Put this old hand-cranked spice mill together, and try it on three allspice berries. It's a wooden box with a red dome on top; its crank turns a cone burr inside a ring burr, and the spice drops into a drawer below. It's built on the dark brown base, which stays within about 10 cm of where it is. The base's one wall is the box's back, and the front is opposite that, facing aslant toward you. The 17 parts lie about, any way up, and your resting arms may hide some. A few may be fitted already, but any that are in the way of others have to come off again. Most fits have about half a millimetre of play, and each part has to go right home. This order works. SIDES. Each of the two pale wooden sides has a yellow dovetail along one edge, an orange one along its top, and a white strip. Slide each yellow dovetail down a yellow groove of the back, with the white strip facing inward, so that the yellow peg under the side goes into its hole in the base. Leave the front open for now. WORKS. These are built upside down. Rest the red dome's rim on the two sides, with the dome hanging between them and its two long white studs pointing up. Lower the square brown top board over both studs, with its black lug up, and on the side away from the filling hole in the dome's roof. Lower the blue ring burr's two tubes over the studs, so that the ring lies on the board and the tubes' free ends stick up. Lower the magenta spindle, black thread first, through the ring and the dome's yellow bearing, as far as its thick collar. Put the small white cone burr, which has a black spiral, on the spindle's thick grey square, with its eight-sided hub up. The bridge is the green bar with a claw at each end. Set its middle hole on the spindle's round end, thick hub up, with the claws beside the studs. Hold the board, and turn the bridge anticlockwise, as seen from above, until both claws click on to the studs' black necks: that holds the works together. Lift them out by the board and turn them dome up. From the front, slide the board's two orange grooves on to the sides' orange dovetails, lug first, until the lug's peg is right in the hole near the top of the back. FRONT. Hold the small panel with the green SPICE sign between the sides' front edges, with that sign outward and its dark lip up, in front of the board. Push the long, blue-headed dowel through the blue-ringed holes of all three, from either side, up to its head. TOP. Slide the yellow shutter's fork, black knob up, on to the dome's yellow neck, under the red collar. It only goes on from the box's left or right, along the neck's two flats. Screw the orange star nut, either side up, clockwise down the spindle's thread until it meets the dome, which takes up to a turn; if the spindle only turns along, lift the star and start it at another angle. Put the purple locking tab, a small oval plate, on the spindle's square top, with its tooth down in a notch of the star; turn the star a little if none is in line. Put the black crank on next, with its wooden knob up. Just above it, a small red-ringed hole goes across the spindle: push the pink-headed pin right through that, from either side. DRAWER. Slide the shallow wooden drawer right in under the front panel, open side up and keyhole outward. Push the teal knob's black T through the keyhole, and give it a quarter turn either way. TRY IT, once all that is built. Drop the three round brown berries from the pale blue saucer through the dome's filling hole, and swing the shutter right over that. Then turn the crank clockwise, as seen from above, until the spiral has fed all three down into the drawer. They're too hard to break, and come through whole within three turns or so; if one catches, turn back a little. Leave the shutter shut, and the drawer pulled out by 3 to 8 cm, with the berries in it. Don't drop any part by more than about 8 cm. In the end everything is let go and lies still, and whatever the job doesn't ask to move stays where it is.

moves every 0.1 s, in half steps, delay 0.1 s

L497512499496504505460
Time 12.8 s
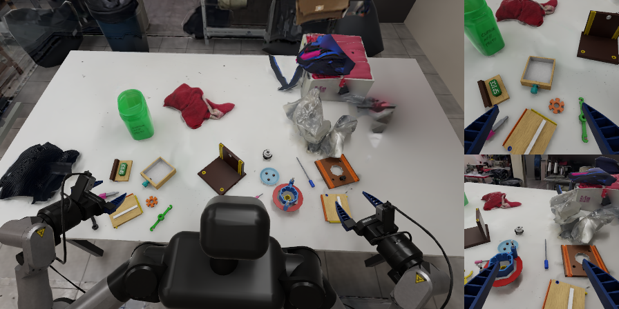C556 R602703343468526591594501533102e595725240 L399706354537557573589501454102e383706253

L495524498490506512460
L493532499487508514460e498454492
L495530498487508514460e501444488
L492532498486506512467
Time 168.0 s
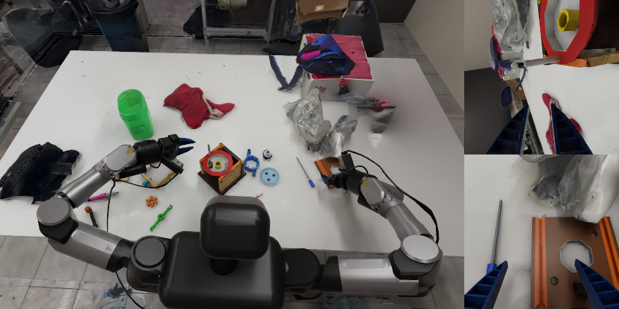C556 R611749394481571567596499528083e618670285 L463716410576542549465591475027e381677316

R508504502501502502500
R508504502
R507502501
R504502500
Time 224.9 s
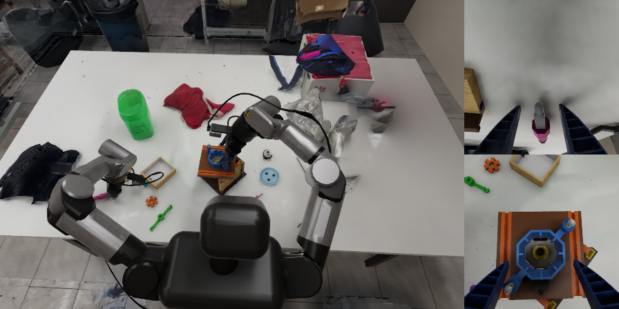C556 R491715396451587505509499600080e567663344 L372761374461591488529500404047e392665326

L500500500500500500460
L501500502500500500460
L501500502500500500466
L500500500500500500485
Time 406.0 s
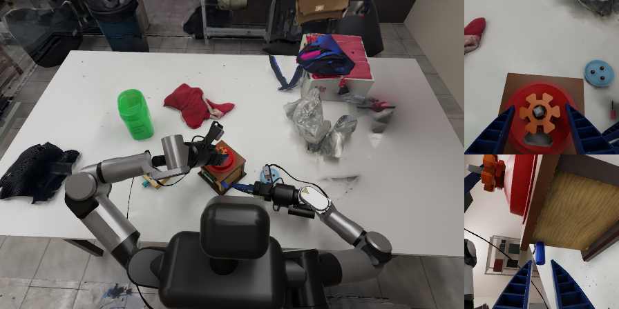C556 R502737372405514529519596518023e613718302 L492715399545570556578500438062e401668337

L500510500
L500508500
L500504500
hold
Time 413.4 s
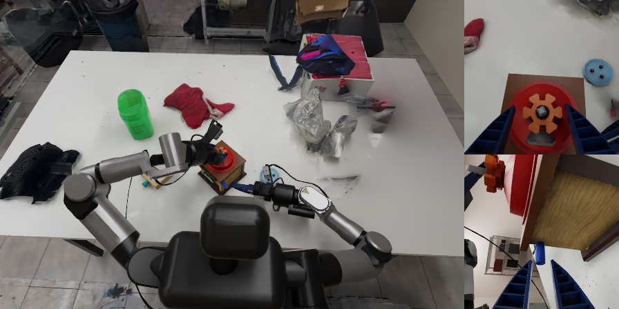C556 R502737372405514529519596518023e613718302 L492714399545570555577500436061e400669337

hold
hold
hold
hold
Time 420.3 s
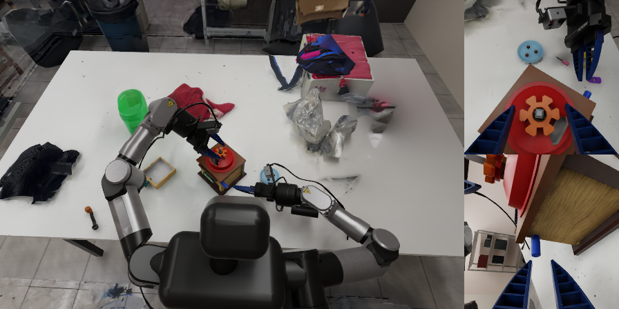C556 R505738369407524528531592524023e616709302 L493714398569570483481496402061e419681352

R514504484510494481500
R514504484510494481500 Le497482495
R517508482512492476500 Le496480493
R515504485509492479500 L495502503
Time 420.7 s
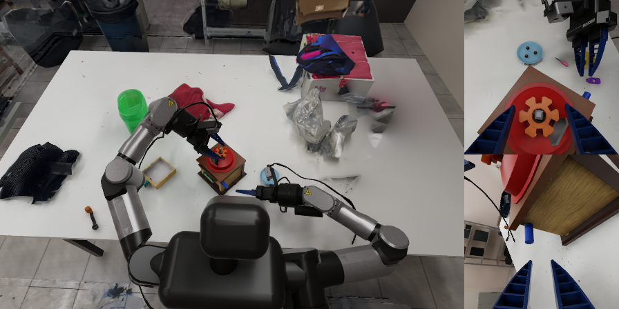C556 R509740366411537526544584532023e618700302 L493714398569570483480496402061e419679352

R517504484509492479500
R519506481511490478500
R514504484509492482500
R515506485508492480500
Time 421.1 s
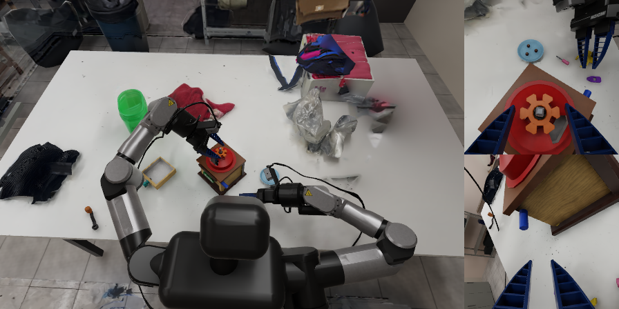C556 R512741363416548524553574541023e619691301 L492714398569570483481495402061e419678352

R519506481510488476500 Le499482494
R517504484510490481500 Le499480494
R515504485509490482500
R519506481508486477500
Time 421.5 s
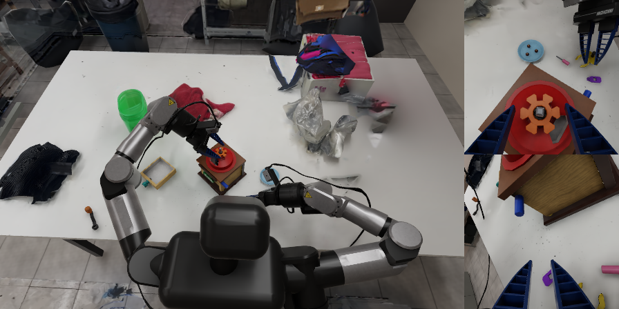C556 R516742360422558522560563549023e619685300 L492714399569570484481496402061e419676351

R515502485509488482500
R515502485509488482500
R519506481508486477500
R515502485509488482500
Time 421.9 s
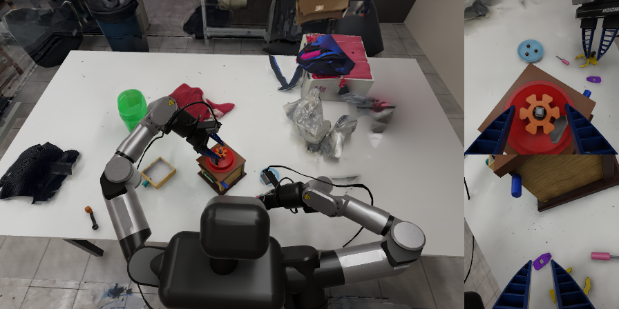C556 R519744356428567519564553556023e618682300 L492714398569570483481495402061e419676351

R514502488509488484500 Le502484495
R518504486508486480500 Le502482495
R515502485506488481500
R511500487506488486500
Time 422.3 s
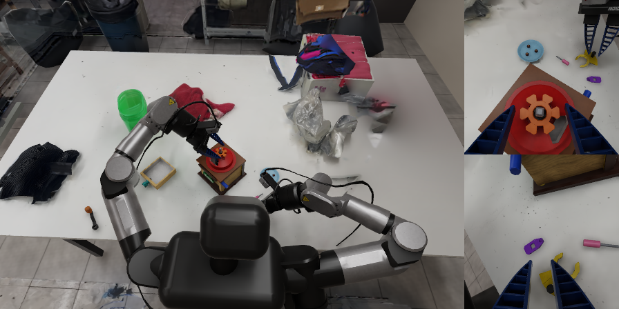C556 R523745353437576516565540564023e618679300 L492714398569570483481496402061e420674351

R511502487506486486500
R510502490506488486500
R507500492505490488500
R507500492503490489500
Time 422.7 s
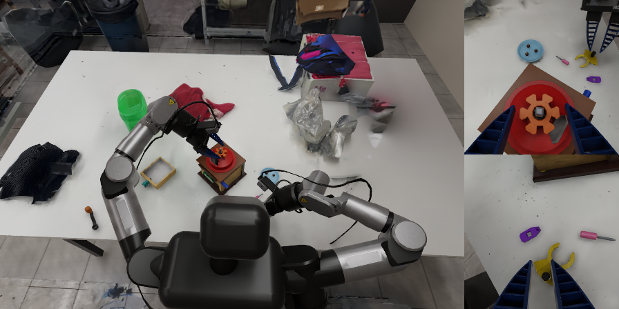C556 R526746350445582514563530572023e617679302 L492714398569570483481495402061e420674351

R507500492502490490500
R507500492502492490500 Le503486496
R506500494504492491500 Le503484496
R504500495503492494500
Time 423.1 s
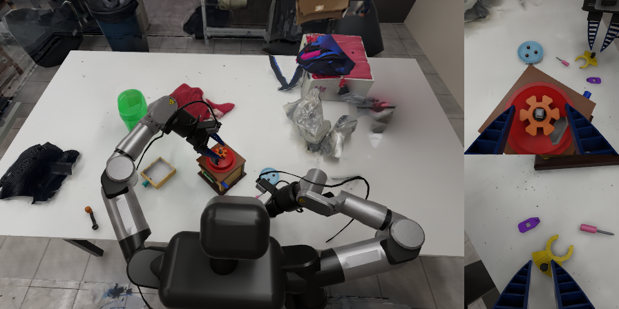C556 R528747348450586511561526575023e617680304 L493714398570570483481496402061e420673350

R504500495502494495500
R503498496502494495500
R503498496502494495500e498512513
R504500495502494492500
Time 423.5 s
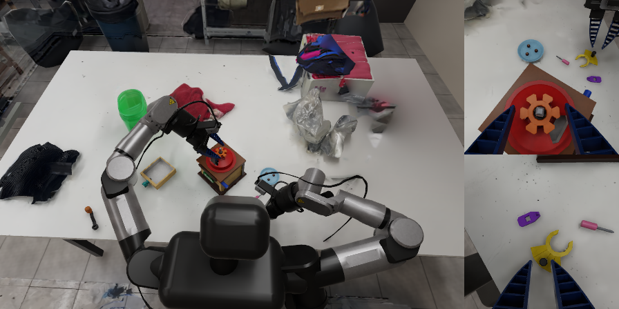C556 R530747347454588510558521578023e616680305 L492714398569570483481495402061e420672350

R504502495501494493500
R504500495502494495500
R504500495502494495500
R506502494501494493500
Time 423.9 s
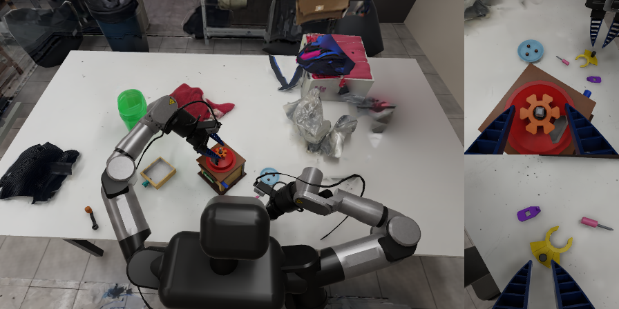C556 R531747346458590509557518580023e616682307 L492714398569570483481496402061e420672350

R504502495501492493500 Le503488496
R504502495501492493500 Le503488496
hold
hold
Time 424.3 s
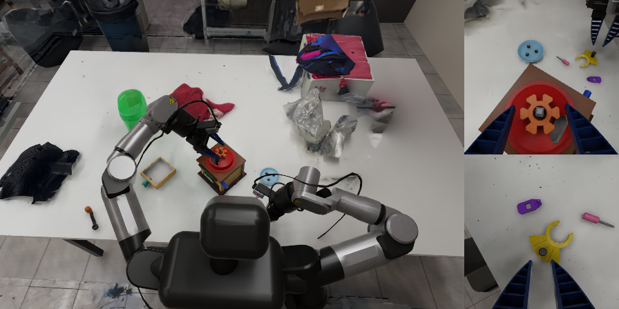C556 R532748345462592508554515583023e615682309 L492714398569570484481496402061e421671350

hold
hold
hold
hold
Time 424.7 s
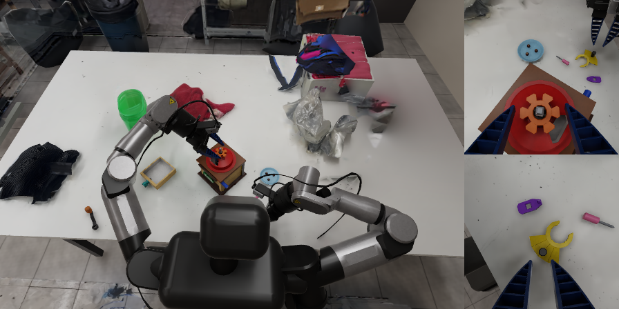C556 R532748345462592507553515583023e615682310 L492714398569570483481495402061e421671350

hold
hold
R497508499
R496516500
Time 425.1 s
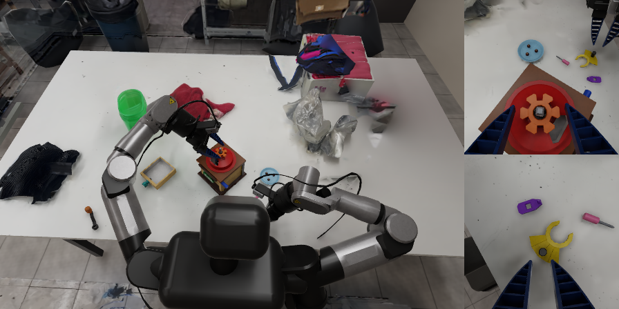C556 R532748345462592508553515583023e615683310 L492714398569570483481496402061e421670350

R495518498
R496518497
R496518497
R495516496
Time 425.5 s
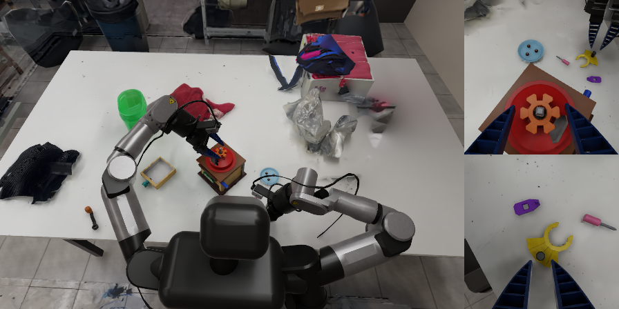C556 R532751346463592508553514584023e615684311 L492714398569570484481496402061e421670350

R495514496
R496512497
R496508497
R496508497
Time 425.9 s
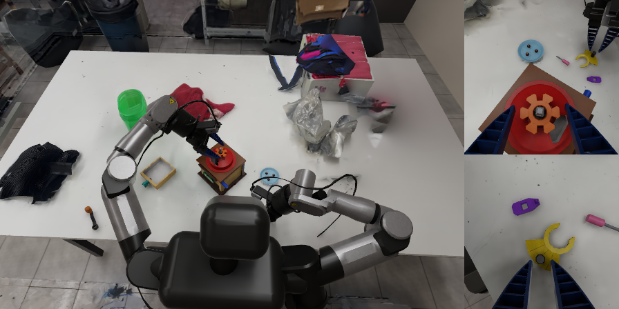C556 R531754346463592508553514584023e615686312 L492714398569570484481496402061e421670350

R496510497e500494500
R496510497e500496500
R498508501
R497508499
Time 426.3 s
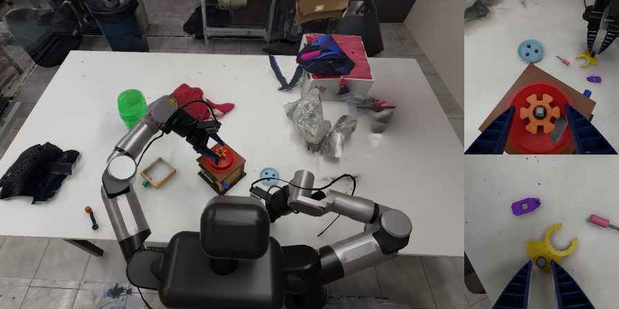C556 R530755346463592508553515584023e614686312 L492714398569570484481496402061e421670350

R496510497
R496510497
R496510497
R496510497
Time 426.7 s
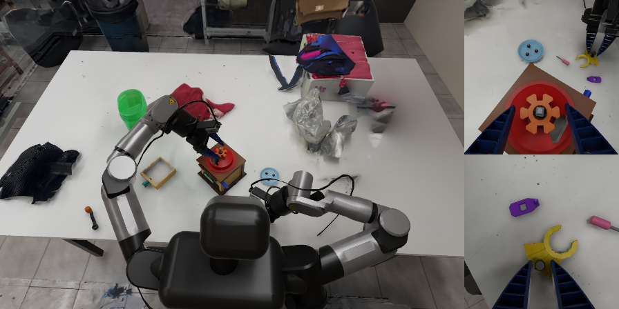C556 R530757346463592508553514584023e614687313 L492714398569570484481496402061e421670350

R496508497
R496506497
R496502497
R498502496498502501477
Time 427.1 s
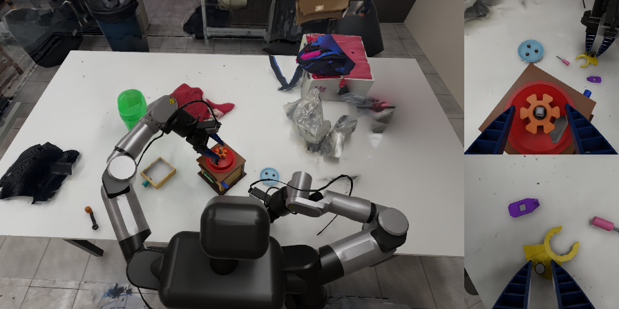C556 R530758346463592508553514584023e614688313 L492714398569570484481496402061e421670350

R499500498498502501477
R499500498498502501489
R501502497500500500489
R501502497500500500489
hold
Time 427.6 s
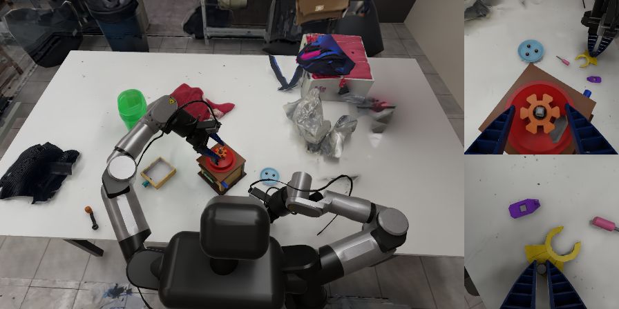C556 R529758346462592508554515583011e614688313 L492714398569570484481496402061e420670350

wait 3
R500488500 L497494499501498497500
R499476503 L495490498501494493500
R498468508503498501490 L492486498502492490500
R498466510 L494486497500494491500
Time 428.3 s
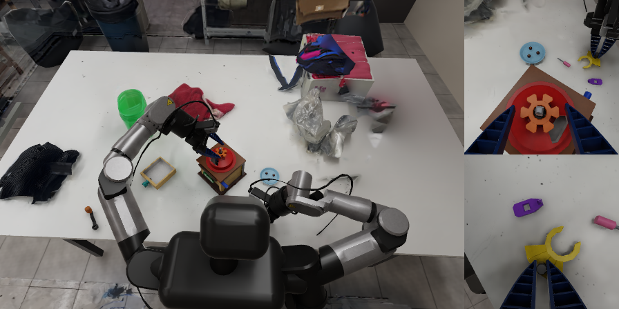C556 R529756345462592507553516583011e614687313 L492713398572568486483497401061e418670348

R500466509503498501490 L494488497500494491500
R499478507 L495492498499496494500
R495480512504498500490 L494496497499496494500
R493476513504494500490 L495496496499496494500
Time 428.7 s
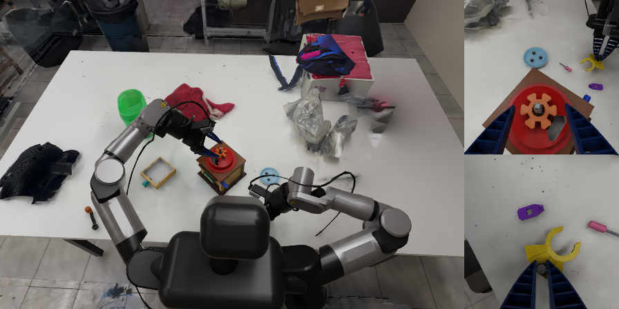C556 R529751346462592507552515584011e614685314 L491711398576564489487498401061e413670346

R491470516504494503490 L492494498499494494500
R491470518504494503490 L495494498501494493500
R491470518503494501490 L492494498501496493500
R491468516503494501490e490480512 L491494496499496494500
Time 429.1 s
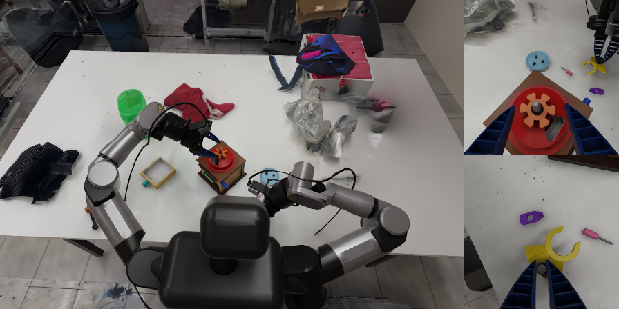C556 R528746348461592506548514586011e612684316 L490710397579561491490499401061e409670344

R489468517504494503490e491476509 L494494497499496494500
R495480512 L496496497
R493484513503496501490 L495498498500496496500
R491482516503494501490 L495496498501496493500
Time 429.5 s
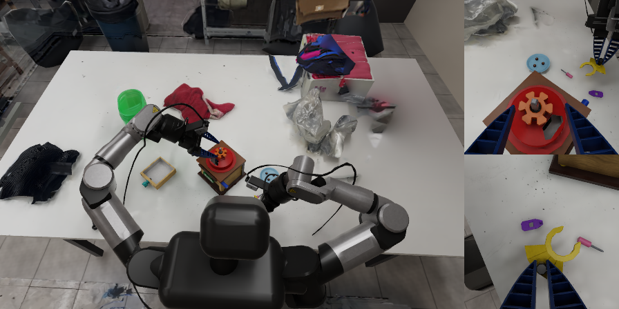C556 R526741351460591506545513588011e611681318 L489709397581558493492499400061e406671342

R486478521503494501490 L492498498501496493500
R486476521504494503490 L492498498499496494500
R486476521504492503490e488480511 L492498498499496494500
R488476520503492501490e488476511 L492496498501496493500
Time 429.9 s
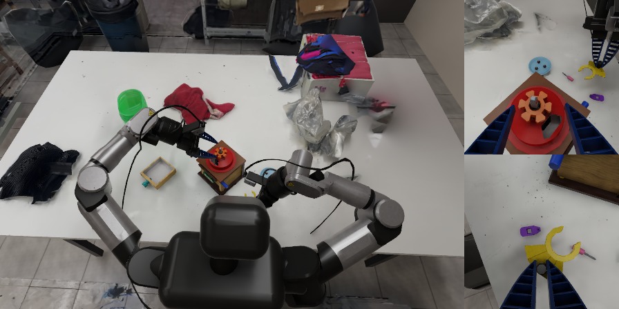C556 R524738354459591506540512591011e609681321 L487709397584554495495499400061e402672340

R489476522504494500490 L493496495501496493500
R489480517503496501490 L494498497499496494500
R489482517503494501490 L494500497499496494500
R486480521504494503490 L492500498499496494500
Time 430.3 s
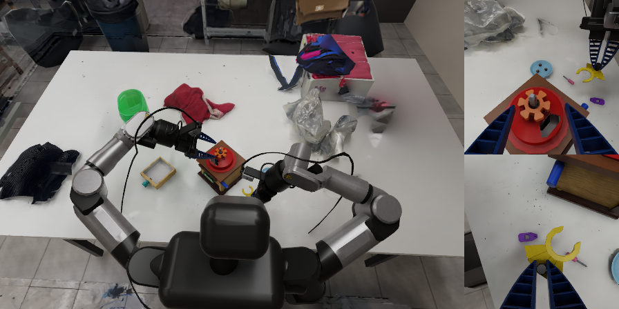C556 R522734358458591506536511593011e606678324 L486708396587550498498499400061e399672338

R484478522504494503490e485480510 L492500498499496494500
R486478521503494501490e485474510 L492500498501496493500
R488478524503494501490 L492500498501496493500
R487480523503494501490 L492500498499496494500
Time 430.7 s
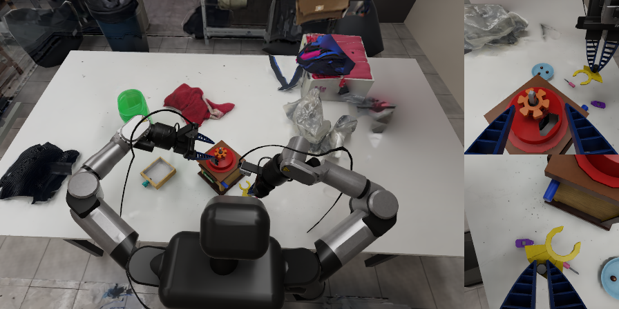C556 R520731361457590505532510594011e604676326 L485708396589546500500500400061e396673336

R486480521503494501490 L493498495499496494500
R487482518504494503490 L494498497500496496500
R485482519502494504490e487478505 L492500498500496496500
R486482521501494502490e483474507 L492502498501496493500
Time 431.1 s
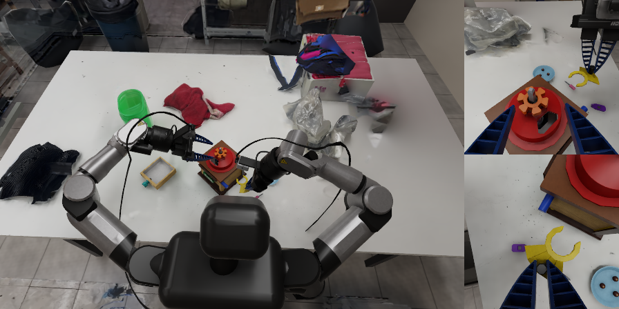C556 R517727365456590504527509596011e601675329 L484708395590543503503499400061e393674333

R488480524504494500490 L492502498501496493500
R484482522504492503490 L492502498499496494500
R484482522504494503490 L494502497499496494500
R485480524503494501490e482480509 L492502498499496494500
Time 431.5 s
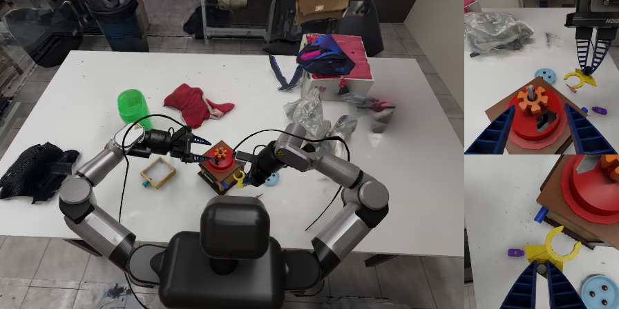C556 R514724370455589504522507597011e597672331 L482709395592538505506499400061e391676331

R484480522503492501490e480476509 L491502496499496494500
R489482522503496501490 L492502498500496496500
R488486520504494503490 L494504497501498493500
R486490521504492503490 L494502497501498493500
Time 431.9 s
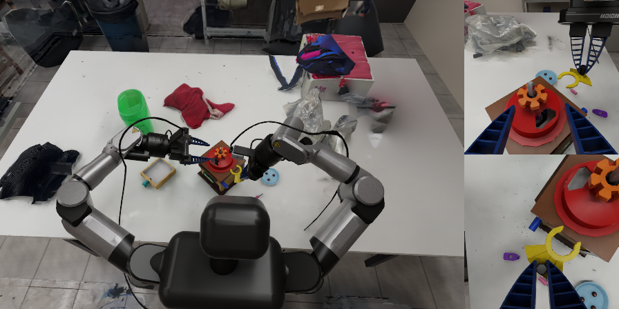C556 R512721374454589503518506598011e594669334 L481709394594534508508499400061e389677329

R485490519504492503490 L492506498499496494500
R487490518504494503490e486480503 L495504498499496494500
R489490517504494503490e487476500 L495504498499496494500
R493492517504496500490 L495502498
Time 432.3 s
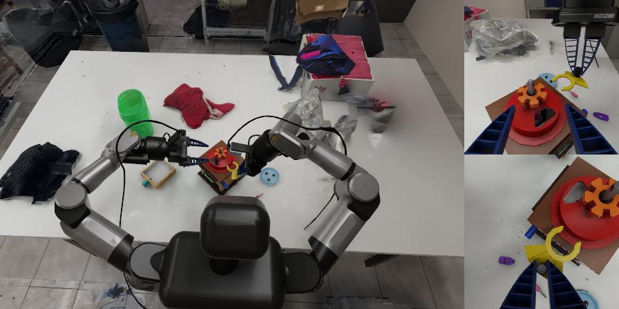C556 R509719377452588502512504599011e591668335 L480710394595530510511498401061e387678328

R491492514 L495502498500498496500
R490492512503496501490 L496502497
R493494513503494501490 L495504498500496496500
R494494510 L497502499
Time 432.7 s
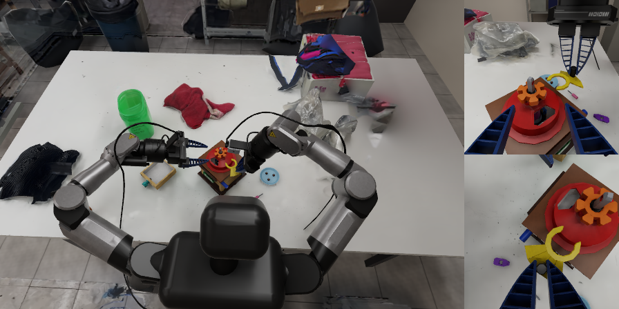C556 R508719380452588502509502600011e589667336 L479711393596527511512498401061e386679327

R495494507e491480496 L497502499
R495498507503498501490e494480494 L497502499501498497500
R498502510504498500490 L495504498500498496500
R498504508 L495506498497498495500
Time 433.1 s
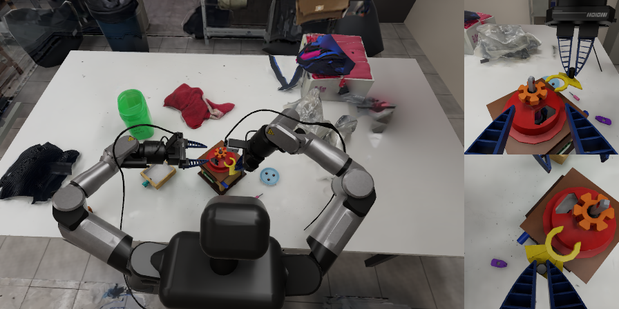C556 R507718381451587502507501600012e587665336 L479711393596525513514498401061e386679326

R497502506501498502490 L496504497499498494500
R497504506501496502490 L496506497500498496500
R495506507 L495506498500496496500
R495506507503498501490e493490499 L495504498500496496500
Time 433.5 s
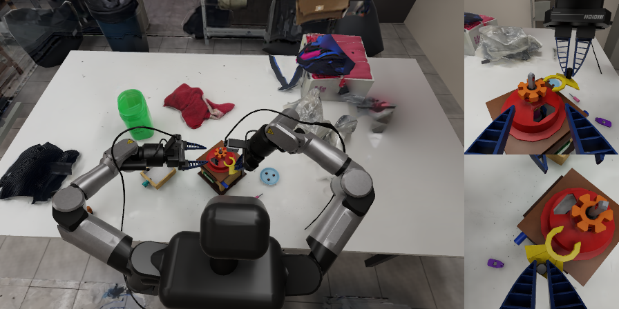C556 R506719382451587502505500600012e587665337 L478712393597522514515497401061e385681325

R495504507e495488498 L496506497500498496500
R499502507502498499490 L496506497499498494500
R497502506 L496506497499496494500
R496502505501498502490 L497504499
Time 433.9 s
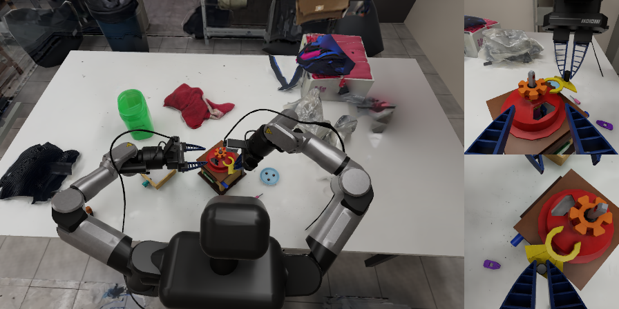C556 R506721384451587502503499600011e586665337 L477714393597518516517496402061e384682324

hold
hold
hold
hold
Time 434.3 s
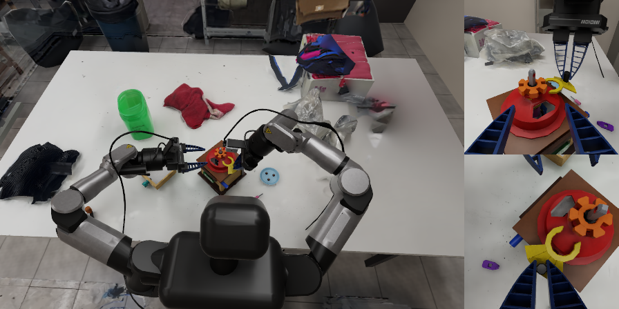C556 R505721384450587502502499600012e585665337 L477714392597517517518496402061e384682323

R500498500498498501490
R503498501498496501490
hold
hold
hold
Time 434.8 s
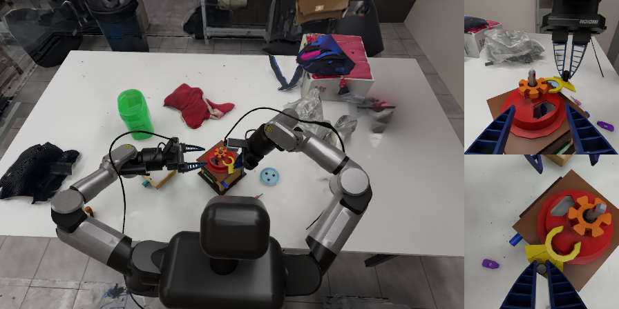C556 R506721384450587501501500600012e585665338 L477714393597517517518496402061e384682323

hold
R496500502
R494500506
R494500506
R495500507e488488502
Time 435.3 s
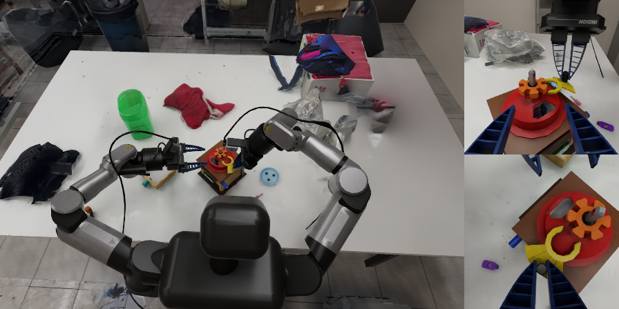C556 R505721385450586501501500600012e584665338 L477714393597517517518496402061e384682323

R495500507e488488502
R496500509
R493500508
R493500508
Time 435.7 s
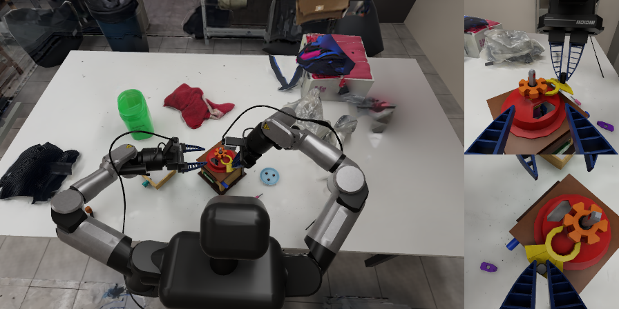C556 R504721386450586500501500600012e583664339 L477714393597517517518496402061e384682323

R495500507
R495500507
R495500507
R495500507
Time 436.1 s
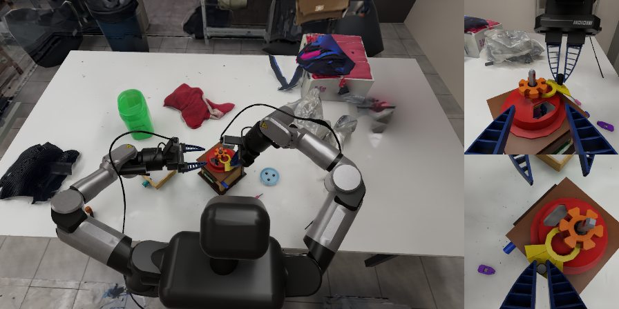C556 R502721387449586500501500600012e581664340 L477714393597517517518496402061e384682323

R495500507
R495500507
R495500507
R495500507
